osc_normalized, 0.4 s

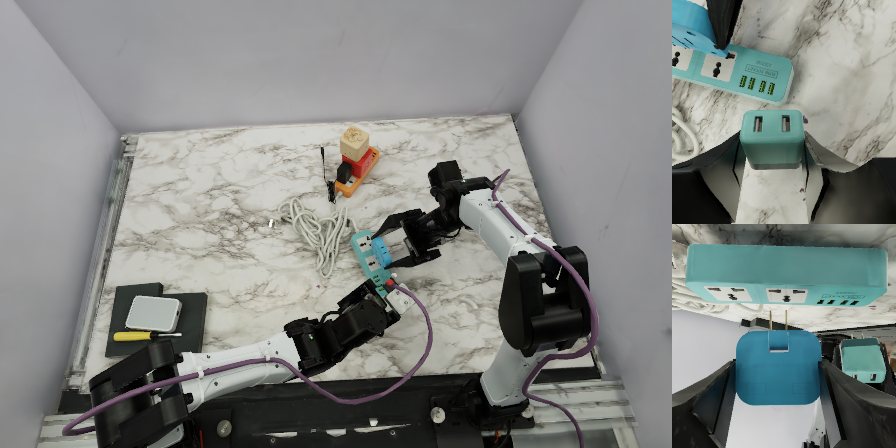R 324 -138 106, -4 59 -80, -92 -34 -20, 65. L 216 -99 84, 59 -58 -56, -78 -58 -23, 41. Camera -3 -21 889, 45 -1 -89, -6 -100 -1

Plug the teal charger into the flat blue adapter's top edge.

[0.002, 0.000, -0.001, 0.000, 0.000, 0.000, 0.48, 0.000, 0.001, 0.010, -0.006, -0.004, 0.004, 1.00]
